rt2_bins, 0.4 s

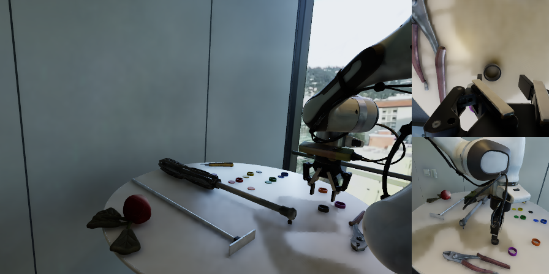R 284 -289 49, 1 2 -100, 100 4 1, 62. Camera 18 470 347, 74 -66 -16, -66 -75 4

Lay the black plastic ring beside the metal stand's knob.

0 128 128 128 128 128 128 75
